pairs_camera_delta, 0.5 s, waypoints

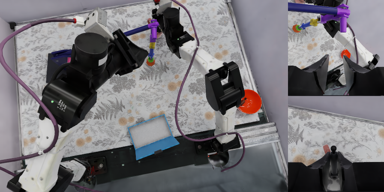R 54 -359 856, -37 -76 53, 91 -40 7, 14. L -12 -119 518, 48 -62 62, 70 -14 -70, 28. Camera 883, 0 -18 -98

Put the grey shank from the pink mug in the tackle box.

R: position x=+1 y=-9 z=-58 rotation rx=-3.0 ry=+1.5 rz=-0.3 grip=-14 | L: position x=+0 y=+0 z=+0
